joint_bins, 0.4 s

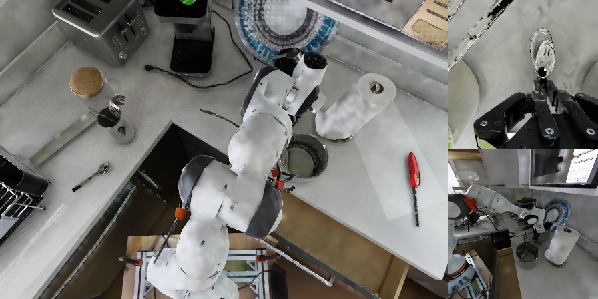R joints -26 25 -5 -98 3 123 53, 572 -337 45, 0 0 -100, 100 6 0, 16. Camera 85 -85 1015, 34 0 -94, -1 -100 0

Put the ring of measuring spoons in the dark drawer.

133 98 123 116 125 132 153 1
